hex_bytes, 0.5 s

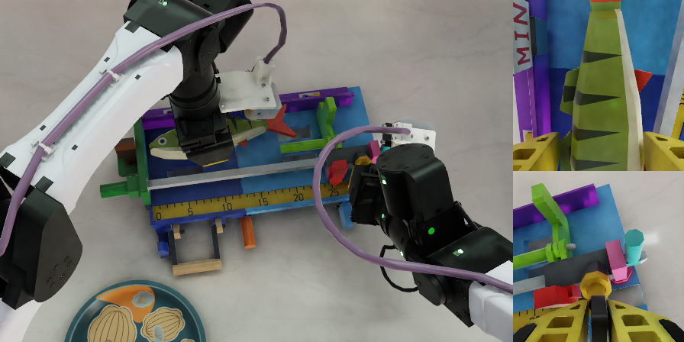R 178 749 329, -13 68 72, 98 20 -1, 11. L -34 757 391, 13 99 2, 23 -2 -97, 53. Camera 859, 4 91 41, 100 -4 0

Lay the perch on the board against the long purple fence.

800800800800800800E977C77FA89A7E67E18187A2
